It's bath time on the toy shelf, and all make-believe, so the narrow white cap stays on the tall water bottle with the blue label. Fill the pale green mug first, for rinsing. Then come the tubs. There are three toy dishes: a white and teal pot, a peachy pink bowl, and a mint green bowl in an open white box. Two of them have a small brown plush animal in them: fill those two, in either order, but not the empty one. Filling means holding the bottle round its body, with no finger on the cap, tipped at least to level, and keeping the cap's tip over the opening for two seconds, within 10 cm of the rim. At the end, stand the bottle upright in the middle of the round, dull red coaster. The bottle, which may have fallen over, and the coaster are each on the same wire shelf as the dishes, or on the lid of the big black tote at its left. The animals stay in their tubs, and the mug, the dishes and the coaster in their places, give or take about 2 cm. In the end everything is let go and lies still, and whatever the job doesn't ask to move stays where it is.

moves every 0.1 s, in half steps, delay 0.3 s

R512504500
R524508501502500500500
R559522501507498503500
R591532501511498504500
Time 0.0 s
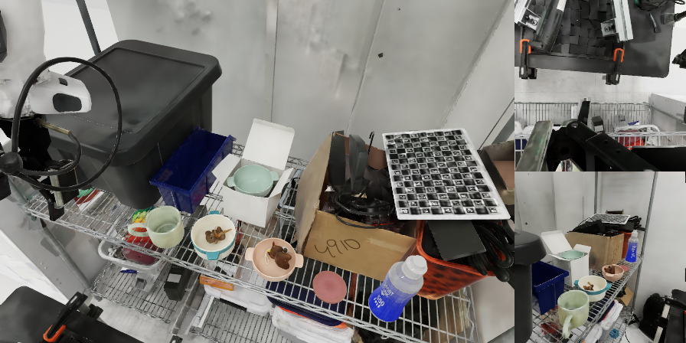C545 R414599326478595478405485528088e396511228

R632550501518496503500
R659562498524496503500
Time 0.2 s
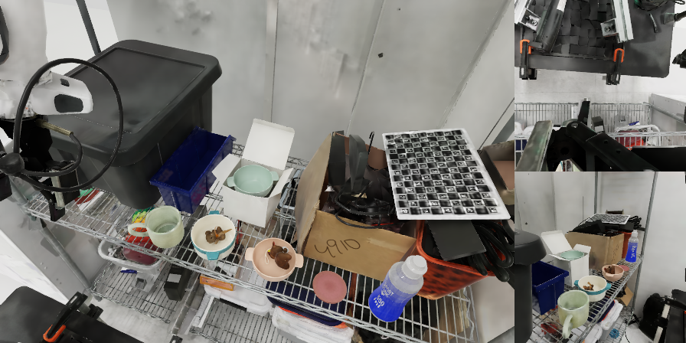C545 R415599326478595478405484528088e397511228

R672570496528496501500
R674572493531498500500
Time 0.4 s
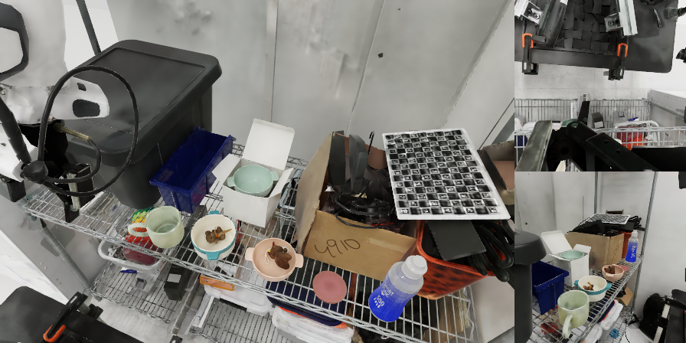C545 R422601327476595481406482528088e398511229

R673572492533498496500
R668572493536500495500
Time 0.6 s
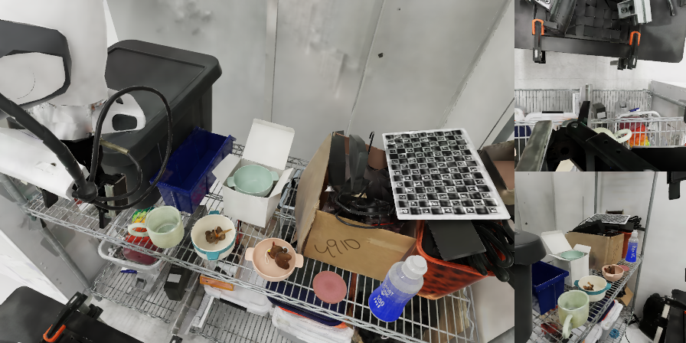C545 R430604327475596486406480527088e399511230

R662572496538500495500
R662572496540502495500
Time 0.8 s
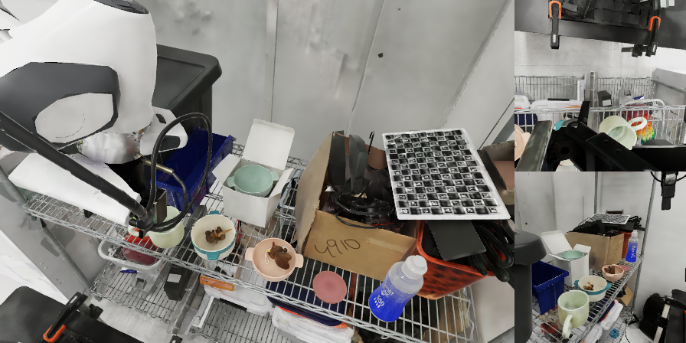C545 R448611327475597495406477525088e402511233

R662574494540502493500
R666576493540504491500
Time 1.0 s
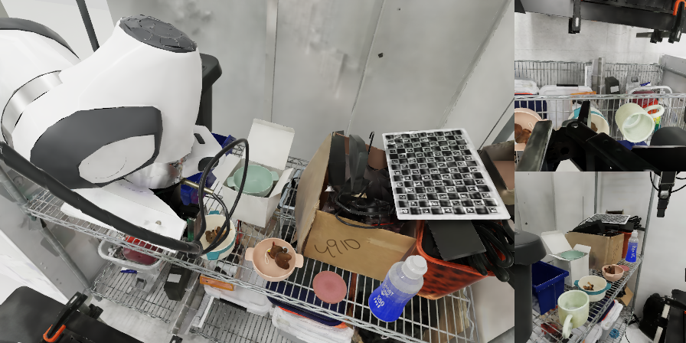C545 R458615326477597501406477524088e404511234

R669576492541504489500
R673576492541504487500
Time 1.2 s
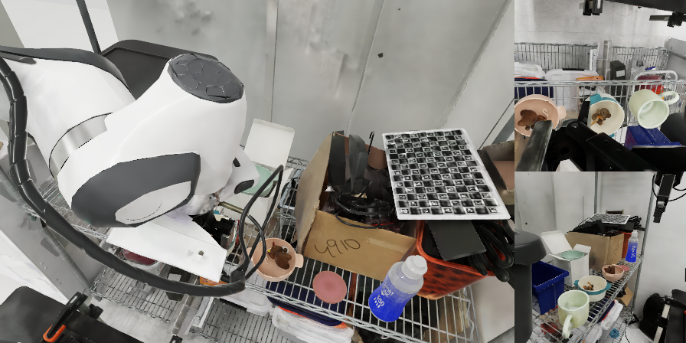C545 R473621326478597514406475522088e408512238

R679576491539504485500
R683578492538504483500
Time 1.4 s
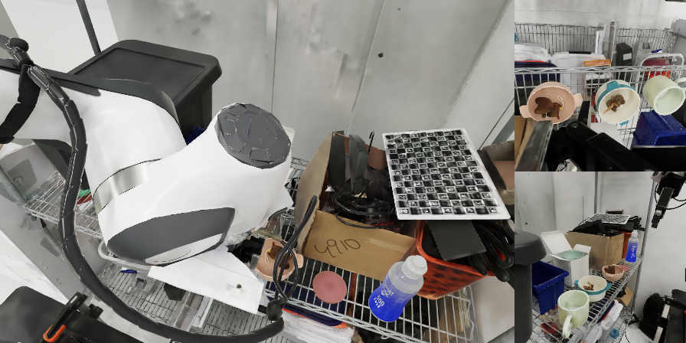C545 R485627325480595525406474521088e412513243

R685580491538504481500
R687580491538504481500
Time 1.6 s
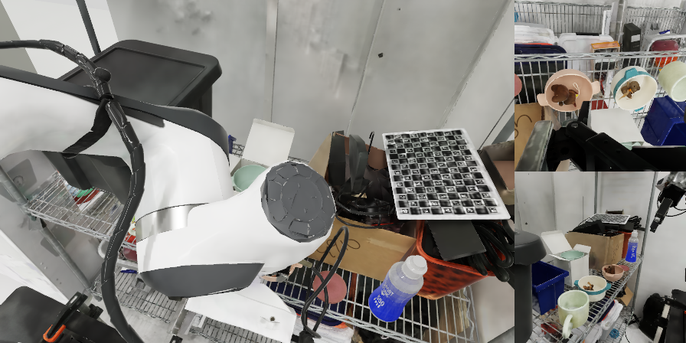C545 R496632323482591536406474520088e417514248

R685582491540504481500
R680580494542502482500
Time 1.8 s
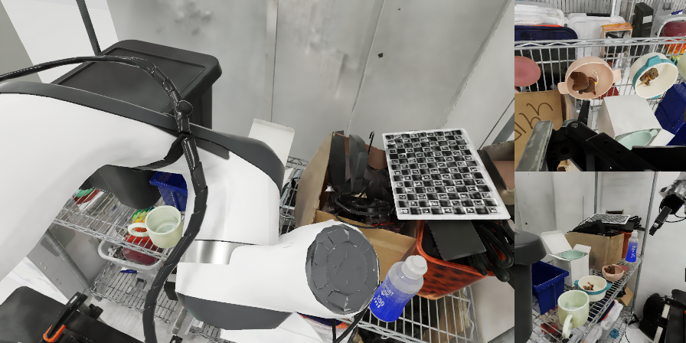C545 R505636322485589544405474520088e422517253

R680580496543502480500
R680580498545504478500
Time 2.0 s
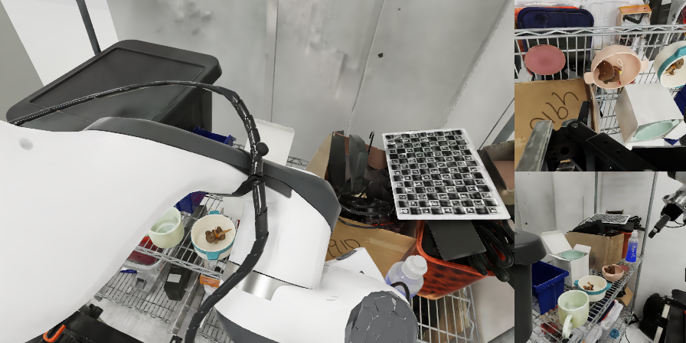C545 R522643320492583555405478520088e431523259

R679578500547504476500
R679578500550504475500
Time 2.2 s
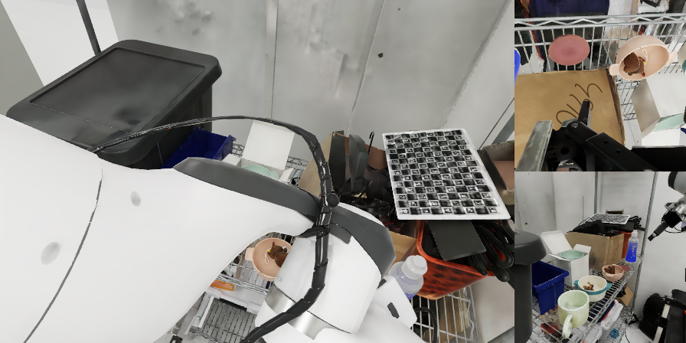C545 R531648319496579561404479520088e438527262

R673574502550504473500
R666570505551504469500
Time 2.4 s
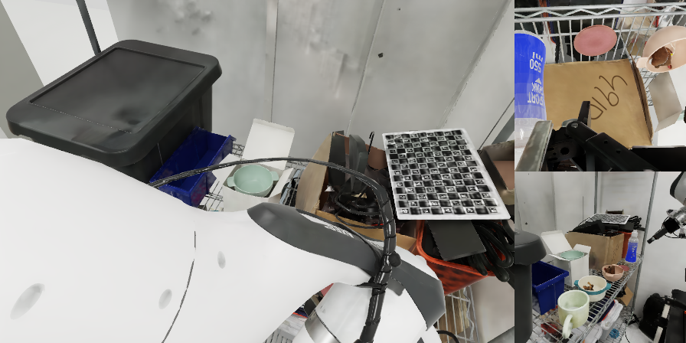C545 R543653317501572569404482520088e448535264

R636556512547504468500
R610542519544504470500
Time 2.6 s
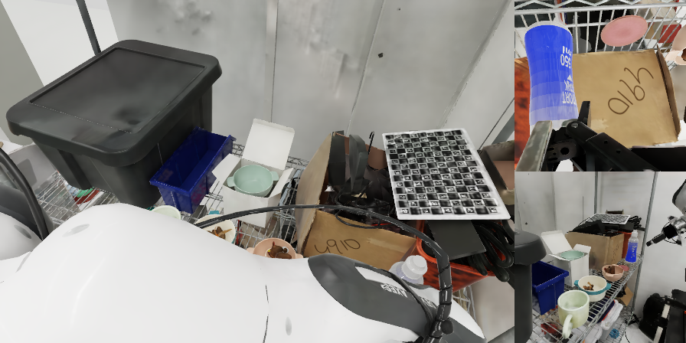C545 R558661316508561579403485521088e459547262

R575524523534502474500
R551508522526500479500
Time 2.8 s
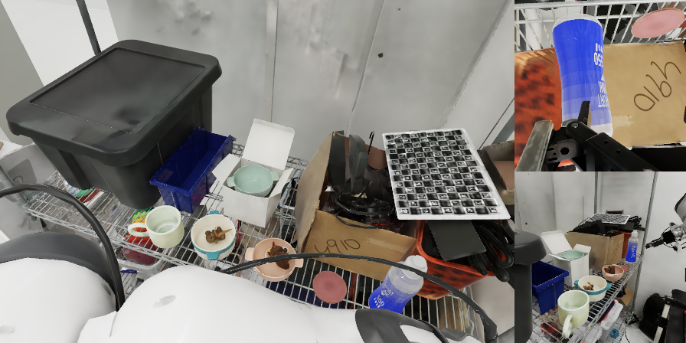C545 R569666315513551585403489521088e467558259

R532494516517500485500
R522486512510500488500
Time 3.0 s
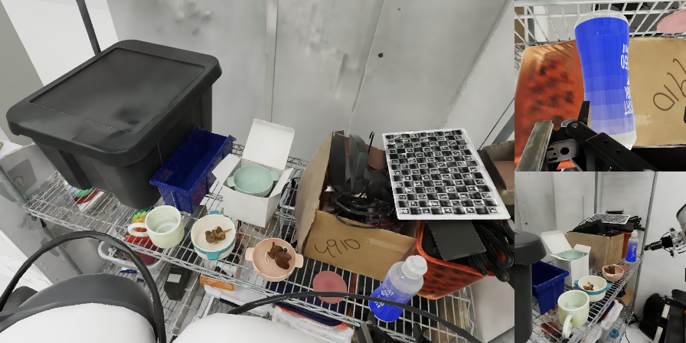C545 R575670316517542589403493522088e472567257

R515484507508500491500
R511484504507500493500
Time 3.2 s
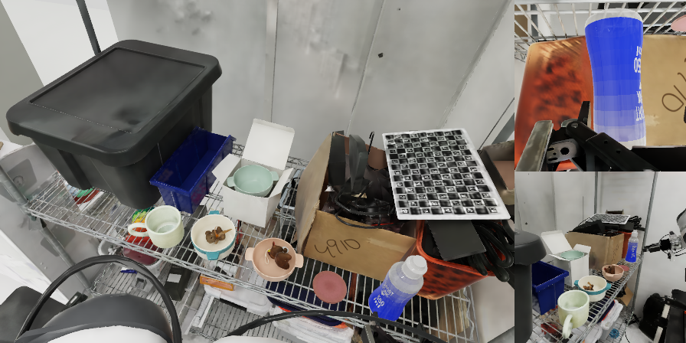C545 R578672317519536591403496522088e474572255

R510488502505500495500
R506492499505500495500
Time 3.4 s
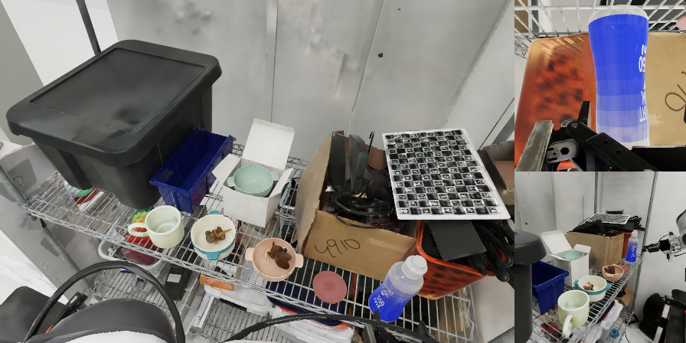C545 R579672318520535592403497522088e474573255

R504498499
hold
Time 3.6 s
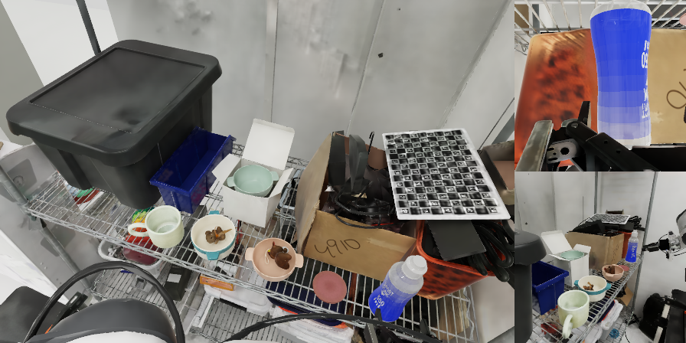C545 R580671318520534592403498522088e475573255

hold
hold
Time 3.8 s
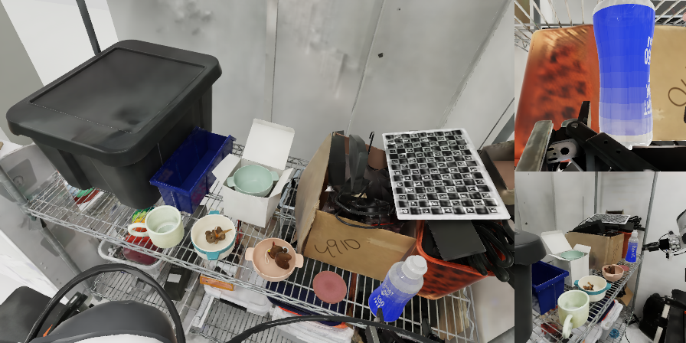C545 R580670318521532592403499522088e475574254

hold
hold
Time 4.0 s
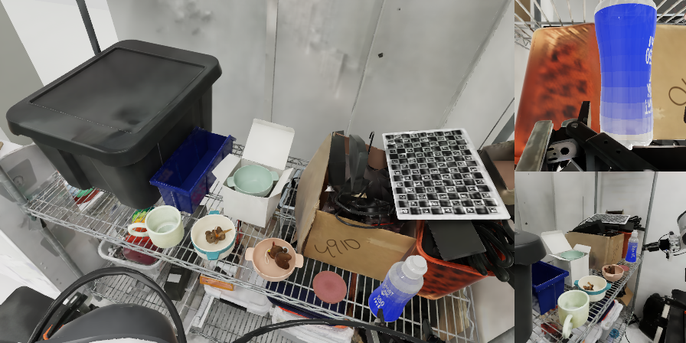C545 R580671318521531593403499522088e475574254

hold
hold
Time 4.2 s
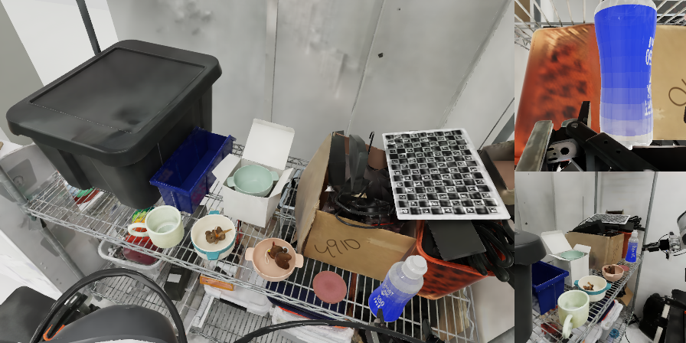C545 R580671318521531593403499522088e475574254

hold
R500504508
R504506519
R511514547
R521524571
R525534584
R528540589
